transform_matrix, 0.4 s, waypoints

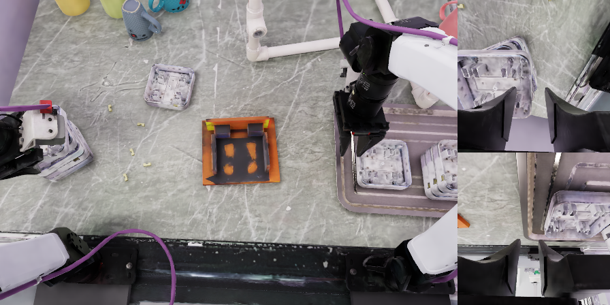R 238 -221 71, -17 0 -99, 1 -100 0, 30. L 188 390 125, 11 -35 -93, -96 -27 -1, 46. Camera -2 7 706, 34 3 -94, 3 -100 -2
right matrix: 0.985 0.006 -0.171 0.238 0.006 -1.000 -0.003 -0.221 -0.171 0.002 -0.985 0.071; gripper: 0.030
left matrix: 0.250 -0.962 0.109 0.188 -0.895 -0.272 -0.354 0.390 0.370 -0.009 -0.929 0.125; gripper: 0.046

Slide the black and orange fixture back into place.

right matrix: 0.930 0.038 0.365 0.258 0.034 -0.999 0.017 -0.054 0.365 -0.004 -0.931 0.083
left matrix: 0.249 -0.962 0.109 0.188 -0.894 -0.272 -0.356 0.390 0.372 -0.009 -0.928 0.125
